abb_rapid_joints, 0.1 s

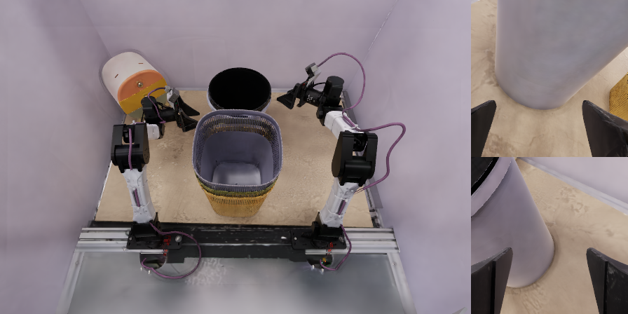R joints -4 114 83 17 -55 7, 533 -198 213, 62 77 -15, 71 -63 -31, 78. L joints 4 128 76 50 80 -17, 482 166 125, 24 -97 -2, -91 -23 34, 88. Camera -163 13 952, 48 -1 -88, 0 -100 1
T_ROB_R: MoveAbsJ [-3.8,114.0,83.3,17.4,-54.5,7.4], vmax, fine, tool0;
T_ROB_R: g_MoveTo 77.6;
T_ROB_L: MoveAbsJ [3.8,128.5,75.6,49.7,79.8,-16.5], vmax, fine, tool0;
T_ROB_L: g_MoveTo 87.6;

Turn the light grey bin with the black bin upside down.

T_ROB_R: MoveAbsJ [-6.1,118.6,77.2,32.6,-66.5,10.5], vmax, fine, tool0;
T_ROB_R: g_MoveTo 83.2;
T_ROB_L: MoveAbsJ [3.4,129.0,75.9,49.4,79.7,-16.5], vmax, fine, tool0;
T_ROB_L: g_MoveTo 88.1;
